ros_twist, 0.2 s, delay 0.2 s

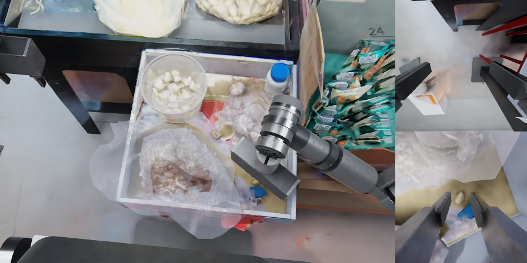R 295 -165 32, 6 -9 -99, -58 -81 4, 27. L 452 425 148, 0 1 -100, 0 -100 -1, 80. Camera 66 -29 943, 35 3 -94, 9 -100 0

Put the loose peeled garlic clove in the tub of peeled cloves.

right_twist: {linear: {x: -0.003, y: 0.007, z: -0.031}, angular: {x: 0.00, y: 0.00, z: 0.00}}
right_gripper: {position: 0.027}
left_twist: {linear: {x: 0.000, y: 0.000, z: 0.000}, angular: {x: 0.00, y: 0.00, z: 0.00}}
left_gripper: {position: 0.080}
